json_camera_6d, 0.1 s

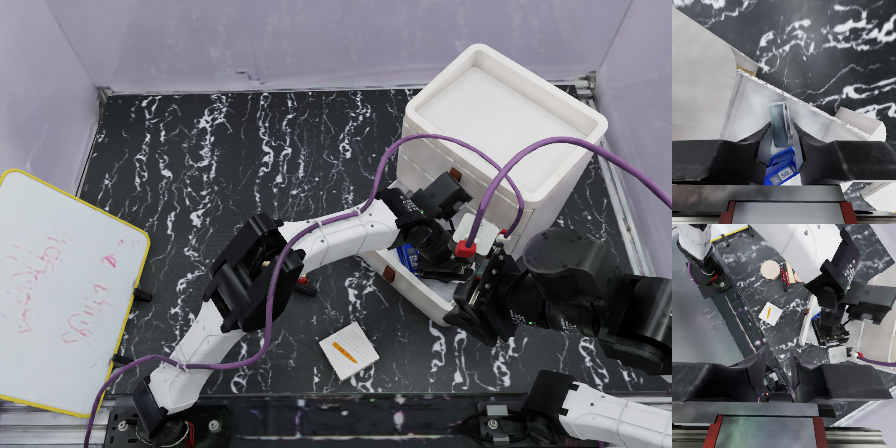R 157 104 719, -68 -4 73, 50 -75 43, 35. L 210 86 1008, 63 48 61, -33 88 -35, 32. Camera 950, -3 -51 -86
{"right": {"position": [0.157, 0.104, 0.719], "rotation": [-0.531, -0.657, -0.535, 0.500, -0.753, 0.428], "gripper": 0.035}, "left": {"position": [0.210, 0.086, 1.008], "rotation": [0.701, -0.023, -0.713, -0.330, 0.875, -0.353], "gripper": 0.032}}

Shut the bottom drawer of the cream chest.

{"right": {"position": [0.157, 0.104, 0.719], "rotation": [-0.531, -0.657, -0.536, 0.500, -0.753, 0.428], "gripper": 0.035}, "left": {"position": [0.210, 0.077, 0.992], "rotation": [0.689, -0.069, -0.722, -0.277, 0.895, -0.350], "gripper": 0.031}}
